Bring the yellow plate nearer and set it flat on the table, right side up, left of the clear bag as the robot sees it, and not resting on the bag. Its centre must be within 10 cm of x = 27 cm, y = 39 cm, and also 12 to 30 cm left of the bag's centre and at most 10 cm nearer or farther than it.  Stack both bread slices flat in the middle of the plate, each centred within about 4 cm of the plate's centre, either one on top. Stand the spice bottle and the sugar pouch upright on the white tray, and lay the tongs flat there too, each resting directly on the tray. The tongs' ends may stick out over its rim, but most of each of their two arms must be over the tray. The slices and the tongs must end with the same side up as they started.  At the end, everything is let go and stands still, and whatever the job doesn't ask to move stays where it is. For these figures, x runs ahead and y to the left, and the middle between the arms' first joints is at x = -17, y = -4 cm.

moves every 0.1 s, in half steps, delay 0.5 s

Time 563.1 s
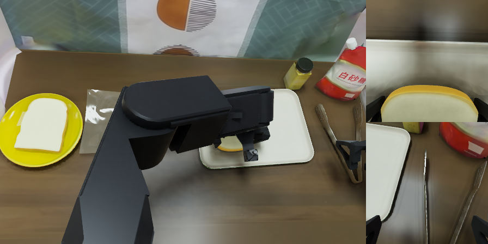C565 R617669323481572567596500528099e626658216 L546690324501598482401499488094e493602302

L494450494499490497490
L489432491501480496490
L482420484502470494490
L483414475500466493490
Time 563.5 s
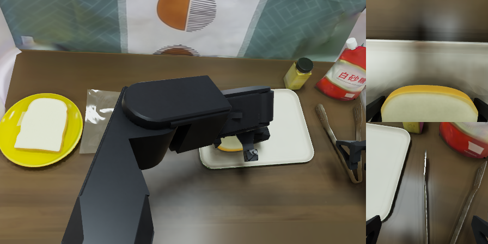C565 R617669323481572567596500528099e626658216 L546690324501598482401499488094e492602302

L494414465496466488490
L496420459496466488490
L468406498511460502490e437388516
L458384499506450499490e428342515
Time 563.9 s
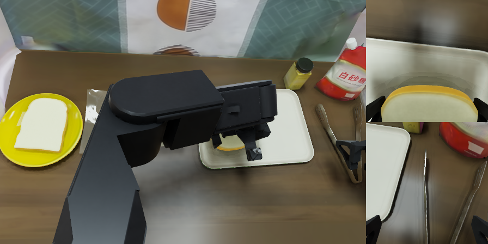C565 R617669323481572567596500528099e626658216 L541680323500599485404495472094e485601303

L439422517510464514490e449372509
L447466511507488514490e470434502
L488498485
L500504486
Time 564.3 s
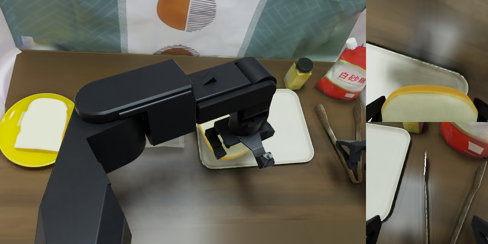C565 R617669323481572567596500528099e626658216 L545668311513597479411502454094e474598303

L502498489
L503498492
L503498492
L502498494
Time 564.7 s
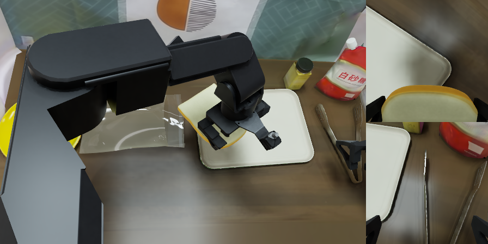C565 R617669323481572567596500528099e626658216 L536658315510598486421499438094e468582305

L501498496
hold
hold
hold
